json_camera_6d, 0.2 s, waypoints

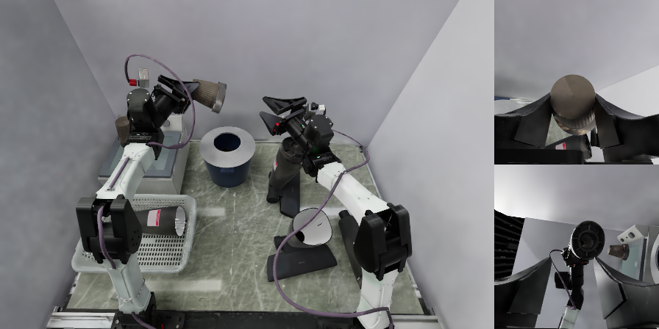R 59 -178 744, -54 -77 35, -10 48 87, 63. L -170 -238 762, 42 -80 44, 39 -28 -88, 57. Camera 867, 2 -63 -78
{"right": {"position": [0.059, -0.178, 0.744], "rotation": [0.838, -0.431, 0.335, -0.105, 0.475, 0.874], "gripper": 0.063}, "left": {"position": [-0.170, -0.238, 0.762], "rotation": [-0.823, -0.536, -0.189, 0.386, -0.283, -0.878], "gripper": 0.057}}

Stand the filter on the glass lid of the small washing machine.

{"right": {"position": [0.082, -0.151, 0.734], "rotation": [0.788, -0.616, 0.008, 0.265, 0.350, 0.899], "gripper": 0.064}, "left": {"position": [-0.217, -0.231, 0.775], "rotation": [-0.665, -0.609, -0.432, 0.679, -0.252, -0.690], "gripper": 0.035}}
